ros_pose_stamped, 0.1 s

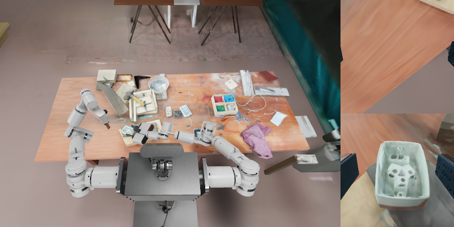R 397 260 127, 37 80 -47, 91 -42 -1, 69. L 408 426 227, -6 -2 -100, -66 -75 6, 94. Camera -165 -22 1336, 51 -1 -86, -1 -100 1
right_pose: {position: {x: 0.3971, y: 0.2601, z: 0.1267}, orientation: {x: -0.723, y: -0.460, z: -0.433, w: 0.279}}
right_gripper: {position: 0.0692}
left_pose: {position: {x: 0.4085, y: 0.4262, z: 0.2273}, orientation: {x: 0.934, y: -0.356, z: -0.027, w: 0.020}}
left_gripper: {position: 0.0940}

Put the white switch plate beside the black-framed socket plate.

right_pose: {position: {x: 0.3961, y: 0.2560, z: 0.1368}, orientation: {x: -0.725, y: -0.458, z: -0.434, w: 0.277}}
